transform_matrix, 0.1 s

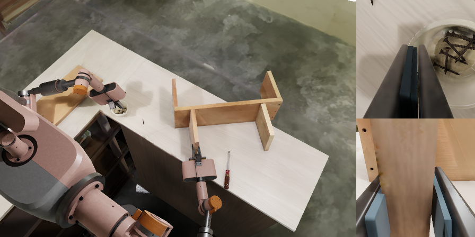R 490 -264 83, 76 64 -9, 64 -77 -1, 19. L 462 163 100, 24 -27 -93, -61 70 -36, 0. Camera -19 -521 1362, 40 28 -87, 57 -82 0
right matrix: 0.073 0.642 0.763 0.490 0.051 -0.767 0.640 -0.264 0.996 -0.008 -0.089 0.083; gripper: 0.019
left matrix: -0.755 -0.611 0.238 0.462 -0.656 0.704 -0.274 0.163 0.000 -0.363 -0.932 0.100; gripper: 0.000

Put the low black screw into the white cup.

right matrix: 0.072 0.642 0.763 0.490 0.052 -0.766 0.640 -0.264 0.996 -0.006 -0.089 0.083; gripper: 0.014
left matrix: -0.761 -0.603 0.240 0.462 -0.649 0.706 -0.284 0.161 0.002 -0.371 -0.929 0.101
